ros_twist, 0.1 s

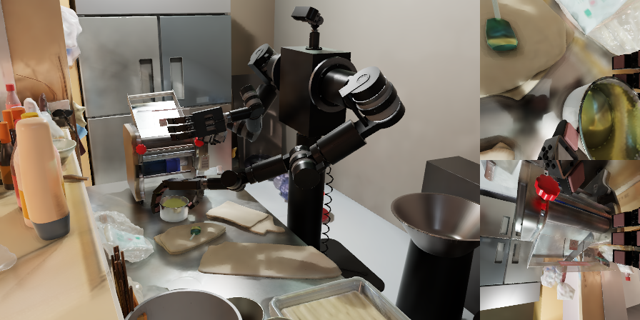R 498 -167 358, 44 -19 -88, 76 -44 47, 91, tips -30 88 165, 10 185 207, 6 212 184, 7 229 152. L 590 -56 60, -2 -79 -61, -96 -15 23, 95, tips -37 -93 157, 38 -204 201, 6 -219 172, 2 -235 141. Camera 948 1676 922, -32 -88 -34, -94 34 0

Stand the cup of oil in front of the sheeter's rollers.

right_twist: {linear: {x: 0.000, y: 0.000, z: 0.000}, angular: {x: 0.00, y: 0.00, z: 0.00}}
right_gripper: {position: 0.091}
right_thumb: {thumb_x: 0.000, thumb_y: 0.000, thumb_z: 0.000}
right_index: {index_x: 0.000, index_y: 0.000, index_z: 0.000}
right_middle: {middle_x: 0.000, middle_y: 0.000, middle_z: 0.000}
right_ring: {ring_x: 0.000, ring_y: 0.000, ring_z: 0.000}
left_twist: {linear: {x: 0.000, y: 0.000, z: -0.008}, angular: {x: 0.00, y: 0.00, z: 0.00}}
left_gripper: {position: 0.094}
left_thumb: {thumb_x: 0.000, thumb_y: 0.000, thumb_z: 0.000}
left_index: {index_x: 0.000, index_y: 0.000, index_z: 0.000}
left_middle: {middle_x: 0.000, middle_y: 0.000, middle_z: 0.000}
left_ring: {ring_x: 0.000, ring_y: 0.000, ring_z: 0.000}
